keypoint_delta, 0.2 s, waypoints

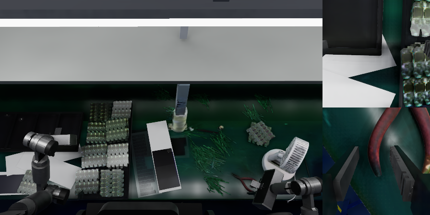R 416 1148 160, -18 98 11, 51 -1 86, 29. L -444 1045 365, 1 95 31, 100 -2 3, 92. Camera 1169, 0 89 46, 100 0 0

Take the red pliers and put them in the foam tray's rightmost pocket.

R500503500498500496502500504 L501502499500500500500500500
